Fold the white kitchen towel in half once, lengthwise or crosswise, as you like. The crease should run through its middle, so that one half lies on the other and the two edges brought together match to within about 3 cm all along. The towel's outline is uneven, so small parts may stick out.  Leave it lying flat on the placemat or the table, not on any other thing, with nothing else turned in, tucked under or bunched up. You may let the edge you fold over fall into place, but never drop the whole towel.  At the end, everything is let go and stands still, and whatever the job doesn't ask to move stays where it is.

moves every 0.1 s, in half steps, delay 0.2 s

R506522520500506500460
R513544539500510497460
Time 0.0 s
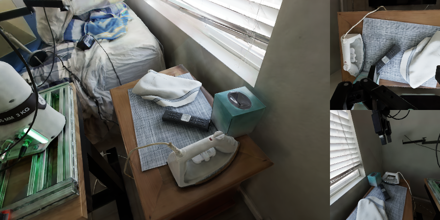C547 R475526364490598485461510592087e373437329

R519564559500516497460
R520576570500518497469
R523580573500520497478
R524578571500522497487
R524576571501522496500
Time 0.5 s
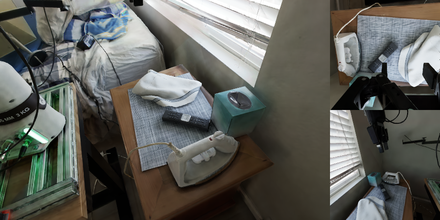C547 R477536372490598486468510594047e379437332

R524574571501524496500
R524574571501524496500
R525574570501524496500
R527574571501524496500
R528574573500524497500
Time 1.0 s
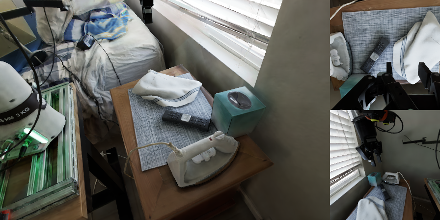C547 R480550383490599487480511597044e390437338

R528574573500524497500
R531574572500526497500
R532576571500526494500
R532578568500526494500
R532578568497526494500
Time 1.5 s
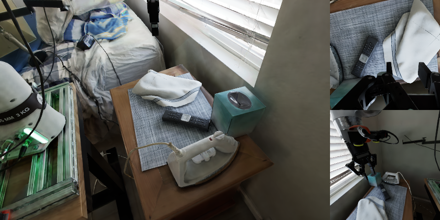C547 R483564395490599489494511599044e402439345

R532580565497526494500
R534580564497526494500
R534582564498528493500
R535584562498528493500
R533586561497528492500
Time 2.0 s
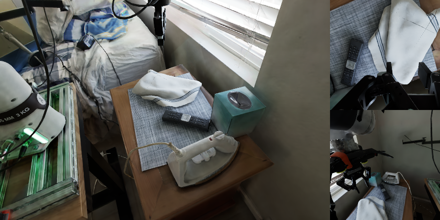C547 R486579406491599490510511599044e415445352

R533588558495530493500
R533588555495530493500
R533590553497532492500
R533590550497534492500
R531586546497532492500
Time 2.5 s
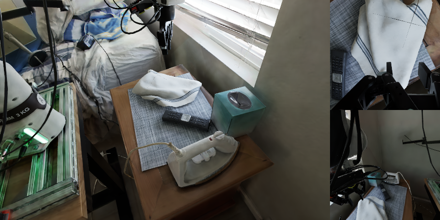C547 R489594416492599491528511595044e425453360

R528566534498524493500
R526556527498518493500
R526548522497512494500
R523542519497510494500
R522538518497508494500
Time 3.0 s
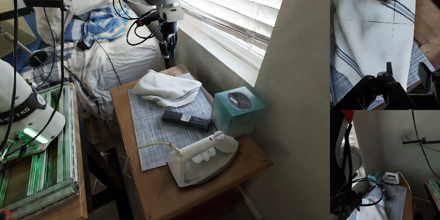C547 R491607421492599492542511590044e432461367

R519532515497506494500
R519528512497506494500
R517524511497504494500
R517522511498504496500
R517522511498504496500
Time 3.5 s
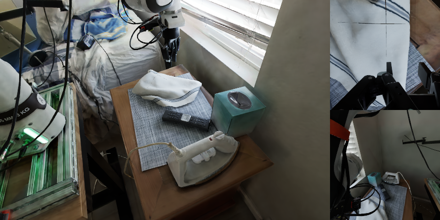C547 R492613423493599492545511589044e435465370

R516520509500504494500
R514516508498504496500
R513510507
R512506505
R513504504
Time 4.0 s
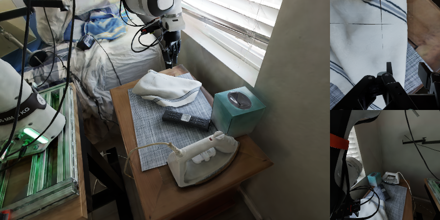C547 R492615424493599492546511588044e436468371

R511502502
R511502502
R509502503
R506504503
R503502500
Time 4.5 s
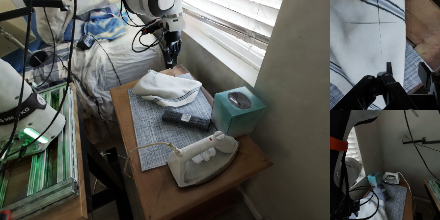C547 R493615425494599492547510588044e436468372

hold
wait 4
R504526496
R508548494
R512564492
R513556495
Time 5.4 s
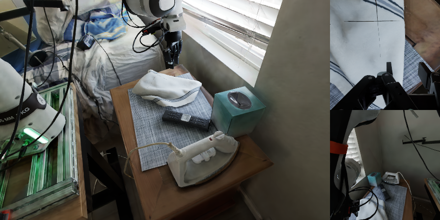C547 R494617424494599491547511587044e437470373

R511552500501498499500
R509542503
R507536504
R507532504
R507528504
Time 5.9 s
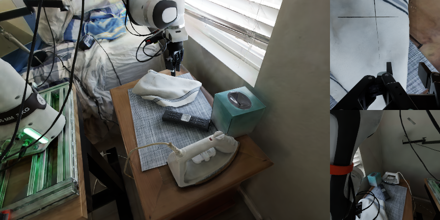C547 R495627423494599490547511587044e440475375

R507524504
R507522504
R506522503
R504522504
R504516504
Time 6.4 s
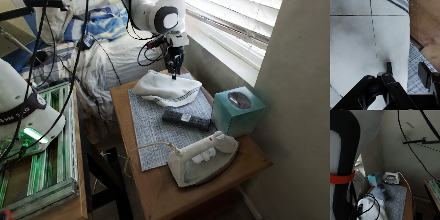C547 R495631423494599490547511587044e442479376

R504510504
R504506504
R503504503
R503506503
R501506501
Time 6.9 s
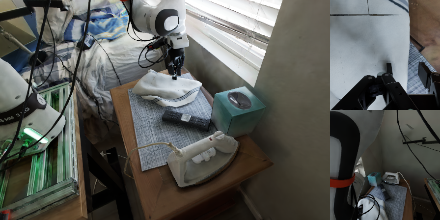C547 R496632423494599491547511587044e442480376

R501504501
R501504501
hold
hold
hold
hold
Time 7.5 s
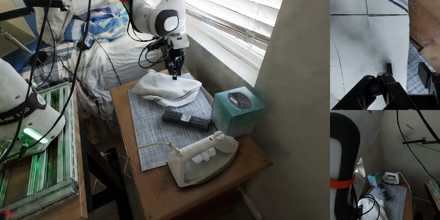C547 R496633423495599491547510587044e442480377

R499502499500498500460
R499500499500498500460
R499500499500498500460
R499500499500498500468
R497500500500498500478
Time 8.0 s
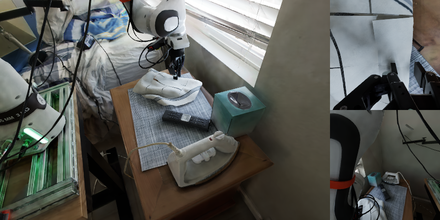C547 R496633423495599491547510588022e442480377

R494502495499498501487
R494502495499500501491
R494502495499500501491
R494502495499500501491
R494502495
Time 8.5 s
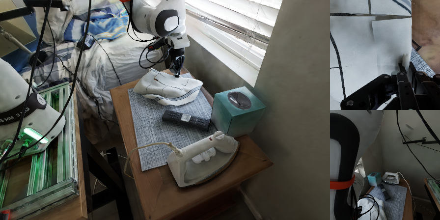C547 R497633424496600491546510588009e442479377

R494502495
R494502495
R494502495
R494502495
R494502495
R494502495
R494502495
R497454500
R500408506
R503362511
R503322514
R495348512
R488342510
R482342508500502506491
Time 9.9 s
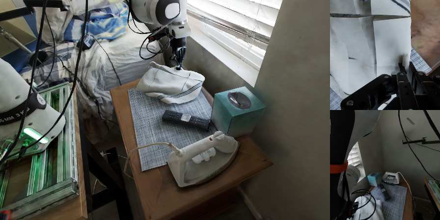C547 R500617427498600491546509588009e438473374

R483332509502502507491
R485318513502502507491
R483356509502502507491
R479388497502502504491
R473420485502502504491
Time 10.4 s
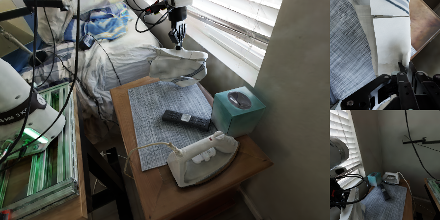C547 R502593429497599490546510588009e431462369

R459452459502502507491
R448468438502502507491
R440486420502502507491
R439496413
R445498424
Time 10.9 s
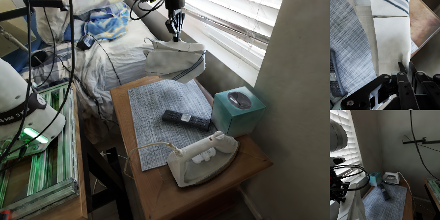C547 R498588423496599489545512588009e427456365

R445508427506502500491
R448516430506502500491
R455512442506502500491
R460522443506502500491
R464530445506502497491
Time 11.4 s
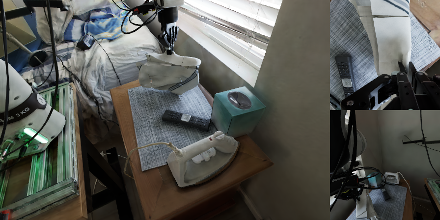C547 R490595410494599488545513588009e424452361

R470524453506502497491
R467522445
R464520436
R465516435
R462514426
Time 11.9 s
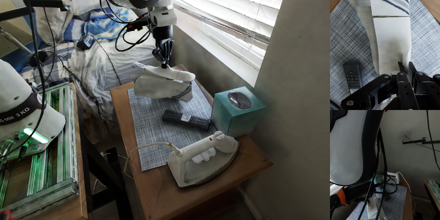C547 R484604401494599490546512588009e425452360

R459510421
R465500435
R488508475
R509516517
R517512532
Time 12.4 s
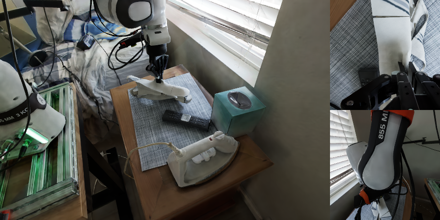C547 R478611389493599490546512588009e426453359

R529526551
R536536567
R538536568
R544536579
R548534586
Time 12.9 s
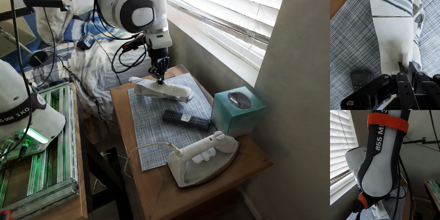C547 R481616395495599490544511589009e430457362

R545526580501506499491
R543520578500506500491
R535514568499508501491
R531508561499508501491
R525504553499508504491
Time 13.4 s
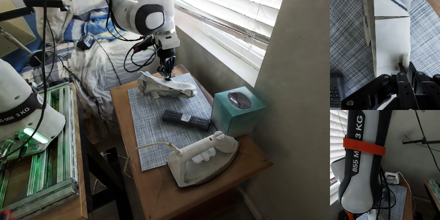C547 R488622407496600491543509590009e435465369

R517500540499508504491
R514502532499508504491
R509502525500508503491
R506504522500510503491
R504504523500510503491
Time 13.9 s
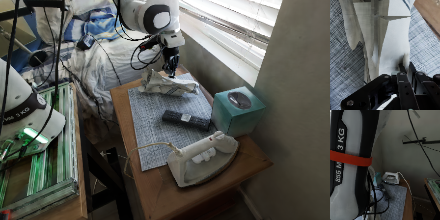C547 R491625413496600491543509590009e438470372

R504506523500508503491
R504506525500508503491
R504502523500508503491
R501498520500508503491
R501494517500510503491
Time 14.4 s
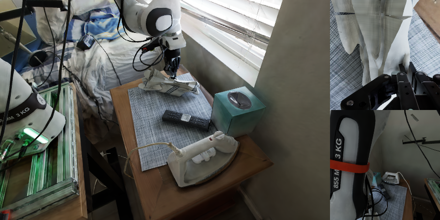C547 R492628414496600491543510590009e439472373

R498490514500510503491
R498490514500510503491
R496490513500508503491
R496490510500506503491
R496492507
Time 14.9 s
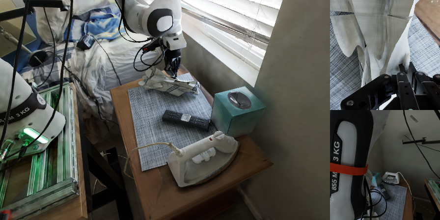C547 R493628415496600491544509589009e439473374

R499494504
R499494501
R501496499
R500496497
R500496497
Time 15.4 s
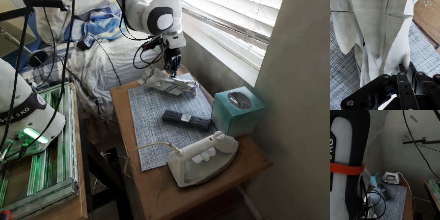C547 R492628416495600491546510588009e439473374

R500496497
R500496497
R500496497
R500496497
R500496497
R500496497
R500496497
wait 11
R505456510
R509412517
R512372522
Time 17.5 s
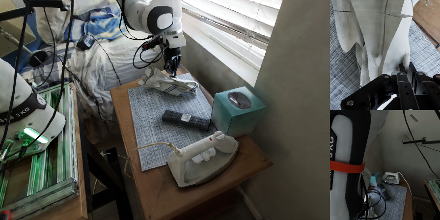C547 R492627416495600491546510588009e438470373

R512346525
R506382517
R500430508
R494478500
R493506499
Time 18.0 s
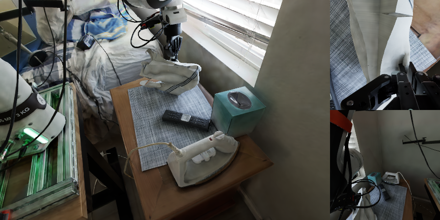C547 R495604420496600491546510588009e432462369

R494514500
R499512504
R503508506
R505508507
R507506507
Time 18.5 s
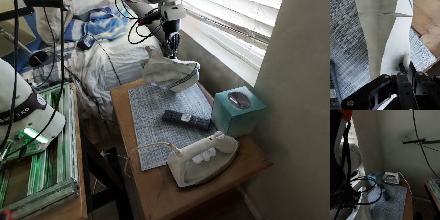C547 R493604419495599491546510588009e430460368

R507506507
R507504507
R509502508
R507502507
R506500505
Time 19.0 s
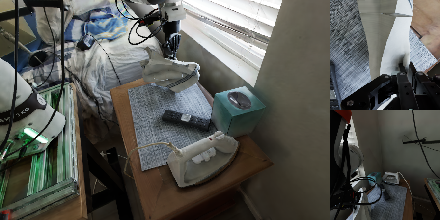C547 R494605419494599491546511588009e431460368

hold
hold
hold
hold
hold
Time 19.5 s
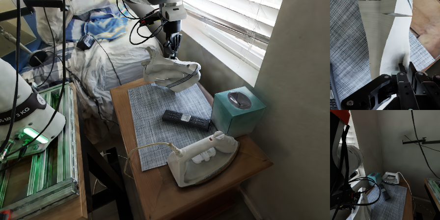C547 R494605420495600492546510588009e431461368

R502490504511500494491
R505478510524500486491
R503468508532500483491
R494458500536500482491
R490448496537500480491
R487444493536500479491
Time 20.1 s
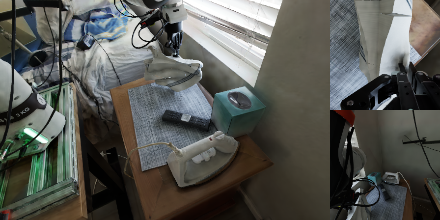C547 R498604424502600507546493588009e432460365

R484444494536500479491
R483446495536500479491
R486448495537500477491
R487452493536498476491
R487466488523498484491
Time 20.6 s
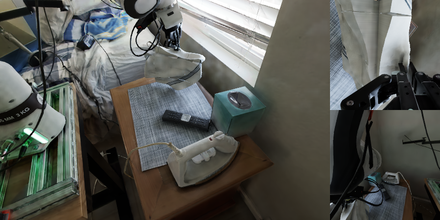C547 R499595428516593533544463582009e432456355

R487484488511498491491
R486498492
R483502501
R482502502
R484502499
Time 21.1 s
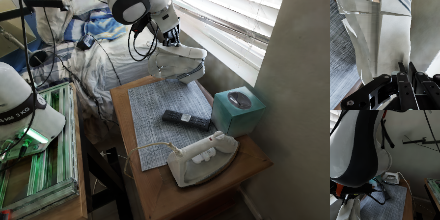C547 R500591427522588542541452577009e435455346

R487502496
R493502496
R496500496
hold
hold
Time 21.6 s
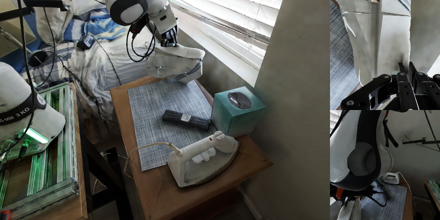C547 R498592427522588543541452578009e435455346

R501496499
R501496499
R501496499
R501496499
hold
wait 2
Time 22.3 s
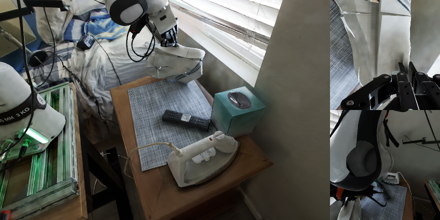C547 R498591427522588543541452578009e435455346

hold
hold
hold
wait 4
R488516478
R474530454
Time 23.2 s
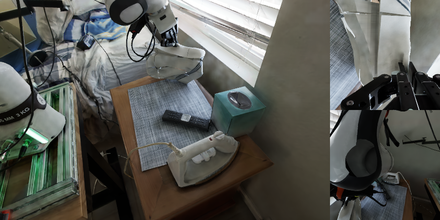C547 R498591426523588542541452578009e435455345

R473532450499500501491
R472540442
R471546443500498500491
R470546450
R467548447
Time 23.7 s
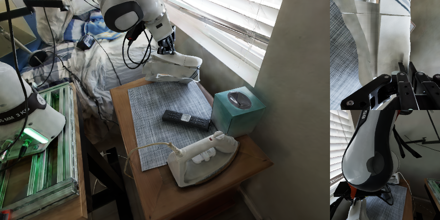C547 R493597416521590539542456579009e436455343

R465546443
R467540447506498500491
R464536445
R464528448506498500491
R467524453506498497491
